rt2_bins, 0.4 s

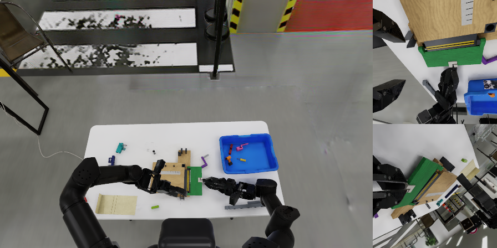R 403 -116 40, 30 91 -29, 71 -1 71, 15. L 317 24 103, -15 -72 -68, -11 -67 73, 76. Camera 55 -30 1339, 49 2 -87, 1 -100 -2

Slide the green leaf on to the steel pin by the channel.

0 127 129 127 128 125 126 255 128 128 128 128 128 128 69
